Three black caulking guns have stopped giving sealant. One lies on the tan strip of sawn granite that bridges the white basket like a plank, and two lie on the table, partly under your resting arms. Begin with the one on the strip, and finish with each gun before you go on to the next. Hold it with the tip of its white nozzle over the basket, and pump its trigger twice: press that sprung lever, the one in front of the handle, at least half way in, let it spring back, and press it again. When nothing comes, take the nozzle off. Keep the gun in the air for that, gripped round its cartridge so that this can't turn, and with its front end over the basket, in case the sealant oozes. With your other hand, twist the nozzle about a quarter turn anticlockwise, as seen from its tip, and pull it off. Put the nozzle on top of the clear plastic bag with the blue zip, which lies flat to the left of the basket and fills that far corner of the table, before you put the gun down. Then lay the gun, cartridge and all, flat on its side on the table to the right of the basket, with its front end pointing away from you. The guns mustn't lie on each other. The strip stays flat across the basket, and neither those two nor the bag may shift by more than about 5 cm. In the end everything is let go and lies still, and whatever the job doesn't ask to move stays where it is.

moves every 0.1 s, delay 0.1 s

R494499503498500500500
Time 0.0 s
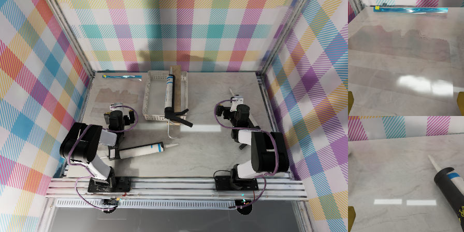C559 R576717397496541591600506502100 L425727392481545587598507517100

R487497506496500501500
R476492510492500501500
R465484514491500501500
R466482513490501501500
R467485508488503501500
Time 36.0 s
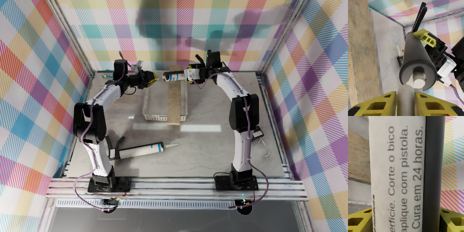C559 R520698433431555548491428569049 L479687417589529536536408485016

L495486491503502499490
L497491494
L500498497
L500504499
L500506500
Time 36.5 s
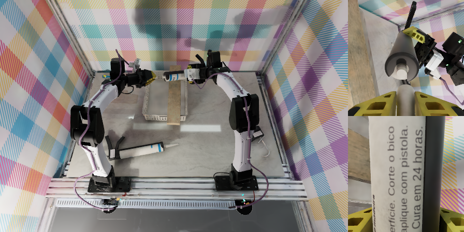C559 R521698434432555548491428569049 L478682414590527535535408481016

L500505501
L500503501
L500502502
L500502502
L500502502
L500502502
L500502502
L500502502
L500502502
L500502502
L500502502
L500502501
R500499499499501500490 L497504503501499501490
R499498498498503500490 L494506505501498502490
R500497497495506500490 L486512509504496505490
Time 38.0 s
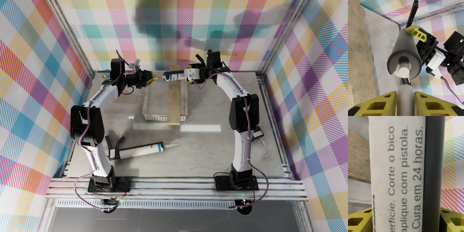C559 R521698434432555549491428569049 L478682414590527535535408481016

R500496495494509500490 L479517513506495507490
R500493492492512501490 L473524515507494510490
R500490489491514501490 L469529516507493512490
R498488484490516501490 L469533516507493513490
R498489480488517501490 L469534515506493513490
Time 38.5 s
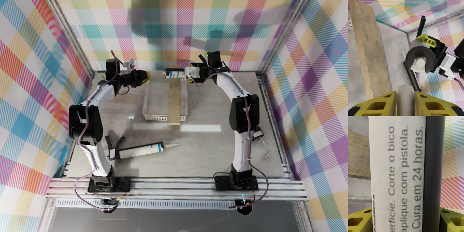C559 R522696435439557555503433574049 L468687419585531543544414476016

R499494478487518500490 L468534515507493514490
R502500478486519500490 L467533515507493514490
R505505478486520500490 L467532516507493515490
R508507478485521500490 L467532517507493515490
R509507478486521500490 L467532517507494515490
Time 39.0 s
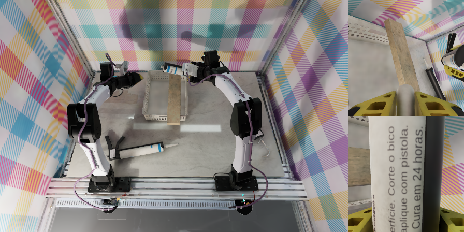C559 R521692430447561559518440578049 L457695424576537553557422473016

R509506478487521500490 L466531517508494515490
R510506477488521500490 L466530517509494515490
R510506476488521500490 L466527518509493515490
R512508475488521500490 L466525519510494515490
R513509474488522500490 L466524520511494516490
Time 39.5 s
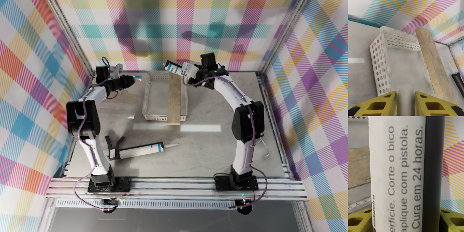C559 R523692424459567562539451578049 L443705430565545562571435473016

R514511474488522499490 L465523519511494516490
R515512473488522499490 L465522519511493516490
R515513473488522499490 L465521519511493516490
R516514471488523499490 L465522519511494516490
R518514471488523499490 L464522519511494516490
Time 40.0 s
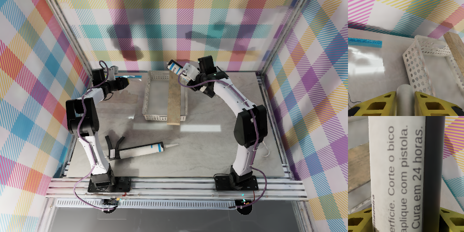C559 R525693418469571563556460573049 L432712435554548570581449473016

R519514470488523499490 L463522519511493516490
R520515469488523498490 L462521519511493517490
R521516469488523498490 L461520519511493517490
R521517468488523498490 L459521520512493518490
R522518467488523497490 L456521521512492519490
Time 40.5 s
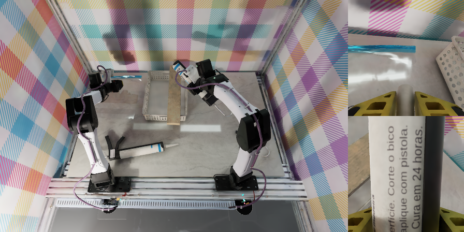C559 R528693411478576561573471562049 L419721440540549577590465475016

R520517473490518496490 L468512517511494515490
R520517473490518495490 L467509518511494515490
R521518472490518495490 L465506521513494517490
R520518474490516494490 L469505519512494515490
R521521470489517494490 L466506519512493515490
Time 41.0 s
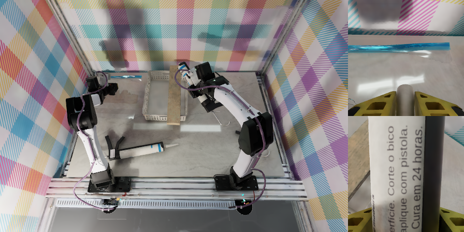C559 R530694405485580558585480549049 L406732444527549583596483479016

R523522469489519494490 L466503520512493515490
R525526466488521495490 L471502519512495514490
R526528463487522495490 L477504516510496511490
R527530463486523494490 L485505512508497508490
R528532463486523494490 L490505511508497506490
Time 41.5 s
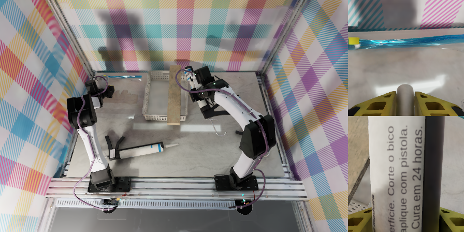C559 R533697399491583554593488535049 L399738446518547587598493483016

R528537463486523493490 L492503511507498505490
R529541461485523493490 L493502510507498504490
R530546460484522493490 L494498509506498504490
R530550459484522493490 L494496509505498504490
R530551459485521492490 L494497508504498503523
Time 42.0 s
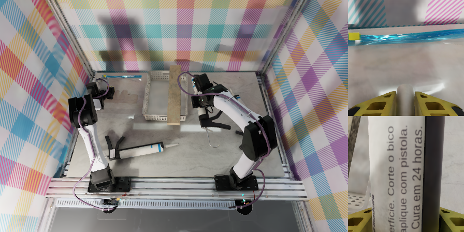C559 R537709390498590544599497512049 L398741447517544588598496483016

R529551460486520492490 L494496507504498503523
R527547464488517492490 L494496507504498503519
R525544466489515493490 L495496507504498503500
R522542471491512492490 L495487507503498503500
R520541475492509492490 L497479505503499502500
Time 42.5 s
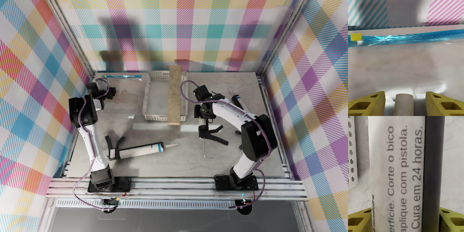C559 R541724382503594534600499494049 L398741448515543589599498484038

R518539478492506491490 L498465503
R518540480492504490490 L500453502
R518539479491503490490 L500446501
R518544478490503489490 L500432503
R519548476489503488490 L500428502
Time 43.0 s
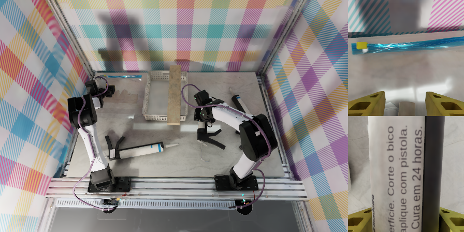C559 R541729383501593538600503491049 L397733449515542589599498484038

R519545476488502488490 L500444500
R520542475488502487490 L501463497
R520540475489502488490 L501480495
R520536475489502488530 L502488495
R521534473488502487530 L502486496
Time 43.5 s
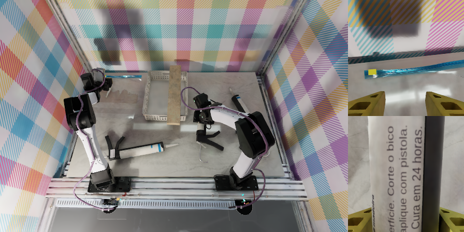C559 R541735383501592538599503490051 L397723450515541590599499484038

R521532473487502487527 L501484496
R523533469485502486500 L501482497
R525534466484502485500 L500482499
R525535465484502485500 L500489499
R524534466484502486500
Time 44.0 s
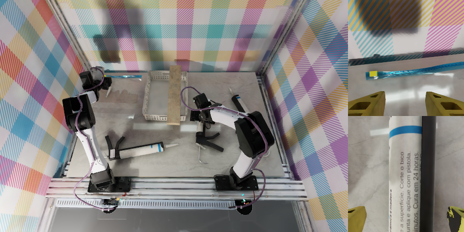C559 R540735385501591541599503490078 L397718449515540590599500484038

R521521464485501488500 L500506499
R516502467488501490500 L500506499
R510481471491500493500 L500505500
R506469473493500495500 L500505500
R505461478496500497500 L500505500
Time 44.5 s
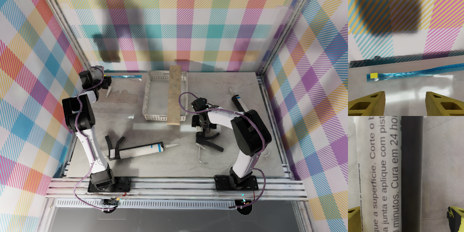C559 R543739377510595531599493490078 L397718449515541590599499484038

R504464484497501498500 L500505500
R505470484496501498500 L500505500
R506476483495501497500 L500505500
R506477483496500498500 L500505500
R505476485497500498500 L500504500
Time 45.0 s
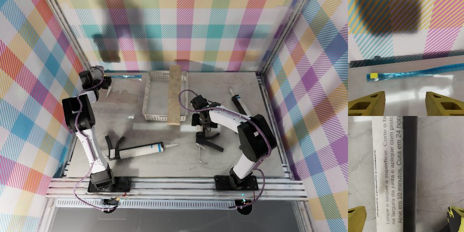C559 R542730375510595530599493489078 L397718449515541590599499484038

R505476487 L500504500
R504477489 L500504500
R505479488497500498500 L500504500
R505479488497500498500 L500504500
R505480488 L500504500
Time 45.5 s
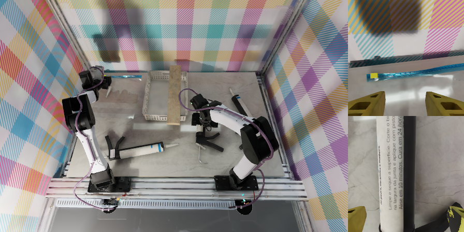C559 R542727374510595530599493489078 L397718449515541590599499484038

R505482489 L500504500
R506485490 L500504500
R506486491 L500504500
R506486492 L500503500
R505488492 L500502500
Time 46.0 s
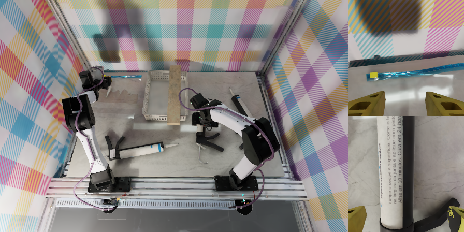C559 R542724373510595530599493489078 L397719449515541590599499484038

R505494493
R505500493
R503502495
R501502498
hold
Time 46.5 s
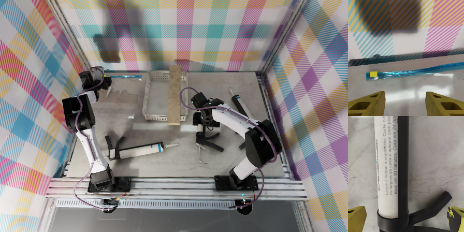C559 R544722371511595528599491490078 L397719449515541590599499484038

hold
hold
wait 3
R506499504500499501512
R513498508499497501512
R526496513498495501507
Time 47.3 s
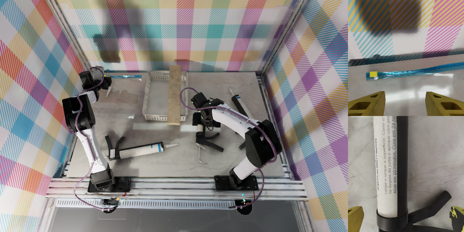C559 R544722371512595528599491490089 L397719449515541590599499484038

R535494516497492502500
R537492517496489503500
R535491516496486504500
R533491514496484505500
R534494511496483505500
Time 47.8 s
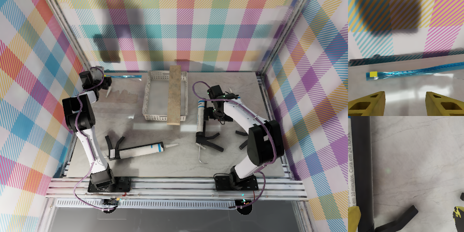C559 R560720378512596525599489493090 L397719449515541590599499484038

R523497506496485505500
R523499506496485505500
R525501507495484505500
R532503510495484505500
R526506507495487505500
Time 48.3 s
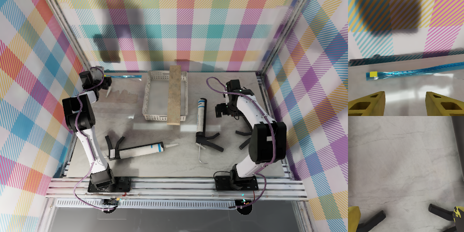C559 R577717383508597524599490505090 L397719449515541590599499484038

R524508505495486505500
R526508504495485506500
R532507507496484506500
R526507505496487506500
R521508504497486506500
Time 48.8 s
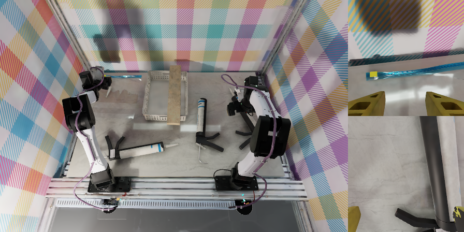C559 R593718385506598521599491514090 L397719449515541590599499484038

R517508503497487507500
R517508503497488507500
R518508502497490507500
R512508501498490507500
R507508501498491507500
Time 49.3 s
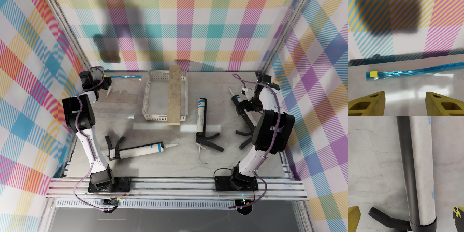C559 R602718387503598519597492524090 L397719449515541590599499484038

R504508500498492507500
R503508500498493507500
R503508500498494507500
R503508499499495507500
R503508500499495507500
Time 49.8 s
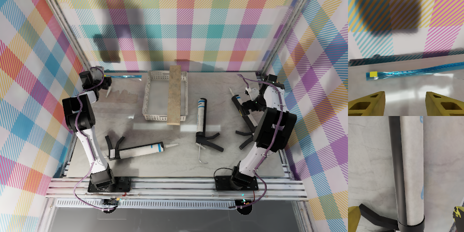C559 R606719387502598519595493529090 L397719449515541590599499484038

R501508500499496507500
R498507500499496507500
R495507500499497507500
R494507499499498507500
R495507499499498507500
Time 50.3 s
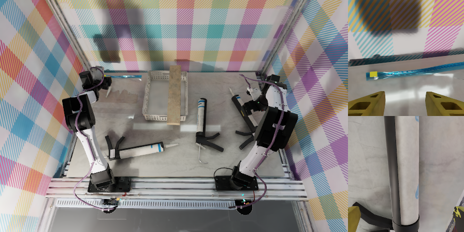C559 R608719387501598519595493531090 L397719449515541590599499484038

R495507500499498506500
R495506500499498506500
R496504500499499504500
R497501500
hold
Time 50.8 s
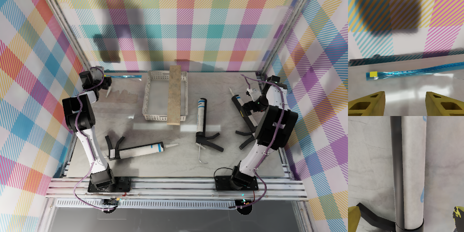C559 R606721387495598518595499532090 L397719449515541590599499484038

hold
hold
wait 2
R504509502500499500495
R506519504500499500495
R504532507
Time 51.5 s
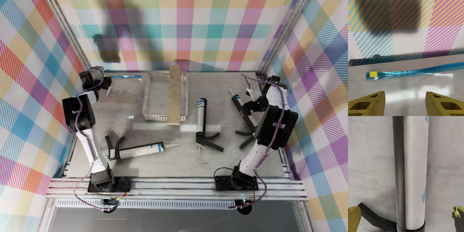C559 R607722387494599516595501533086 L397719449515541590599499484038

R501541510
R498548511
R496550512
R496543513503499499500
R495536514504499499500
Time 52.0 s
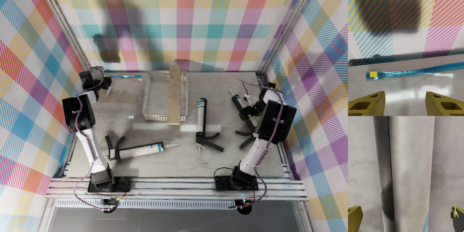C559 R608738389493599514594502533085 L397719449515541590599499484038

R495524512504499499500
R495517509504500499500
R495511505503500499460
R494509503502500500460
R494508501501500500460
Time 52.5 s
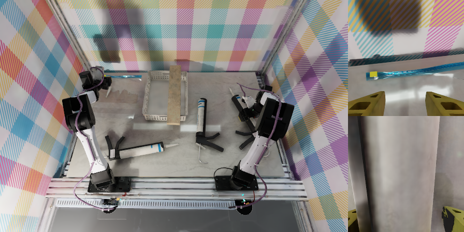C559 R608743392493598517594501534049 L397719449515541590599499484038

R495508500500501500460
R495508500500501500460
R495508500500501500460
R495499500
R495490500
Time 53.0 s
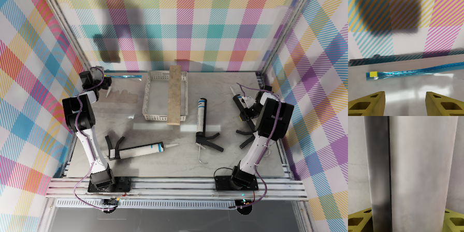C559 R608743392493598517594500534049 L397719449515541590599499484038

R494480501500501501490 L503498497500501500540
R492469501500501502490 L506497495500502499540
R486462503500500506490 L516491486500505498540
R480457506500500509490 L526484477501508497523
R478460507501500510490 L528476477502508497513
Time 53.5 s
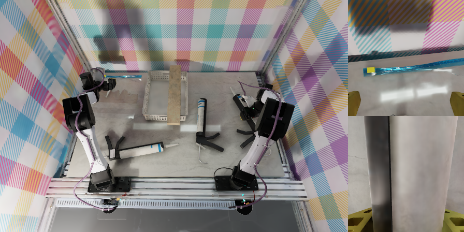C559 R607738391490599513594505534049 L399724446517545588598496483098

R472462504501501513490 L532459477506510497500
R467464500500501515490 L534450477508510497500
R463463498498501516490 L540453473507512496500
R469467500499501513490 L535462480506510497500
R466467501500501514490 L536466479505511496500
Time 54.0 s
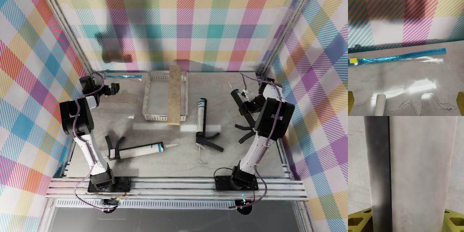C559 R600729392477597511592518534049 L407715436527542587596493474099

R463469498500502515490 L537469475505511496500
R459467496499502517490 L541469468504512495500
R465470498499502514490 L534468477505510496500
R462467499500502515490 L534466477505510496500
R459467499500503516490 L535468474505510495500
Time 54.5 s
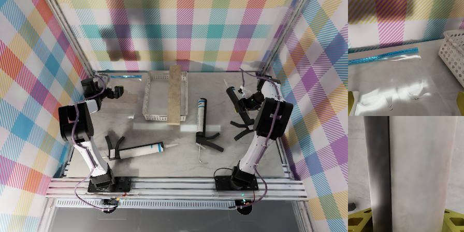C559 R591724392466594508590530533049 L417710428537539585593491464099

R453466497500503518490 L540470466504511495500
R459469496500503515490 L534472474504510495500
R456467496501503516490 L534470475505510495500
R454465495501504517490 L535471472504510495500
R448463493501505519490 L539473465503511494500
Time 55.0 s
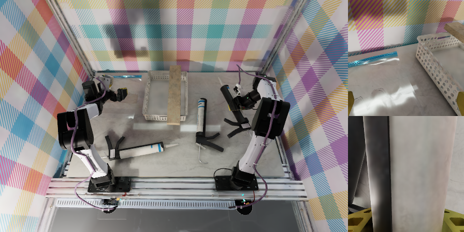C559 R580721392455589506586542530049 L426705418546535581589487456099

R455464492501504516490 L533474473503510495500
R453463490501504517490 L532474472503510495500
R451462490502505518490 L533477469503510495500
R446462489502506520490 L538477462502511494500
R454464492503505517490 L532478470502510495500
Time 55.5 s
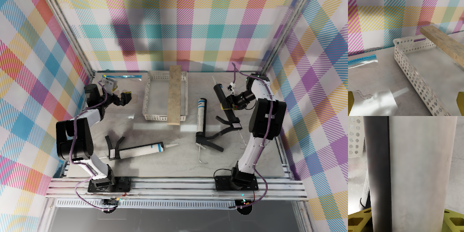C559 R569718391445583505581552526049 L435700409555531578584485447099

R454462494504505518490 L530476471503510495500
R453461495505505519490 L531478468502510494500
R447460493504505521490 L536479461501511494500
R454461494504504519490 L530480468502509495500
R454458494505504520490 L529480468502509495500
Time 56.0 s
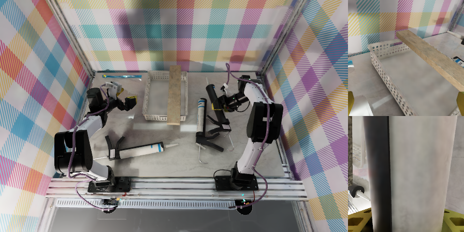C559 R553715387435576505575563520049 L447692397565525572576484437099

R455457494505505521490 L529484466500510494500
R450455491504505523490 L533483460500511493500
R456456493505503521490 L527483468501509494500
R456454494505502522490 L526483467501509494500
R457452494505502523490 L527484465501510494500
